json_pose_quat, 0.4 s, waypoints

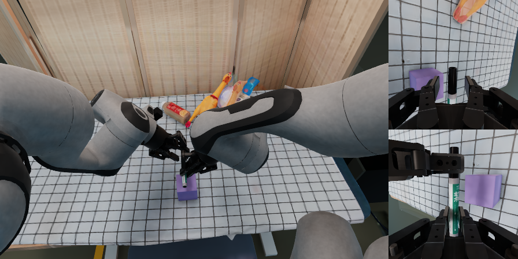R 352 -14 174, 1 58 -81, -1 -81 -58, 14. L 425 3 172, 1 -59 -81, 3 -81 59, 40. Camera -49 -26 826, 66 -3 -75, -8 -100 -3
{"right": {"position": [0.352, -0.014, 0.174], "rotation": [0.307, -0.952, 0.004, -0.003], "gripper": 0.014}, "left": {"position": [0.425, 0.003, 0.172], "rotation": [0.309, 0.951, 0.014, -0.001], "gripper": 0.040}}

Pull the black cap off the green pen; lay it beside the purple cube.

{"right": {"gripper": 0.000}, "left": {"position": [0.427, 0.000, 0.168], "rotation": [0.310, 0.951, 0.006, 0.002]}}
